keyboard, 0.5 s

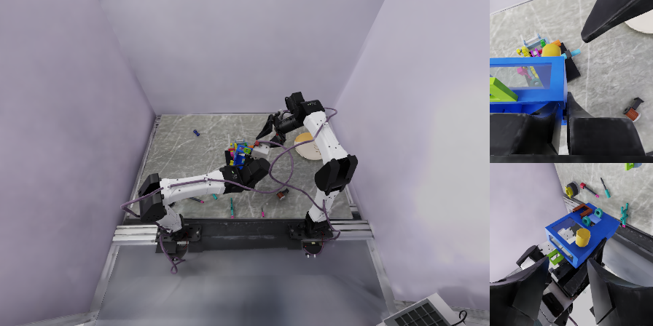R 83 630 500, -81 58 -4, 57 78 -26, 54. L 52 703 442, 22 40 89, 95 12 -29, 6. Camera 937, 1 85 53, 100 -2 0

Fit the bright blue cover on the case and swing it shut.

R> x1 L> d2 r1 s1 e1 x6
